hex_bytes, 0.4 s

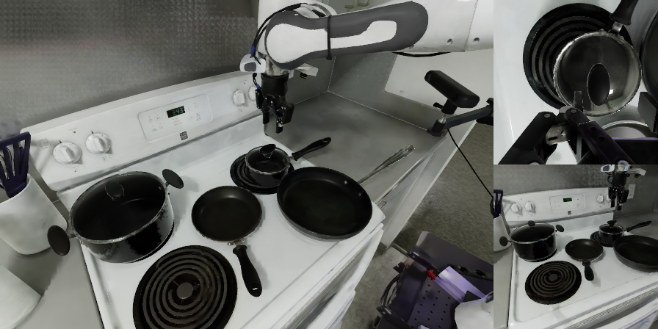R 78 380 635, 3 100 4, 57 2 -82, 59. Camera 589, 0 64 76, 100 0 0

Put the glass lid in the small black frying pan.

8008087FD80B7EF7ED52F
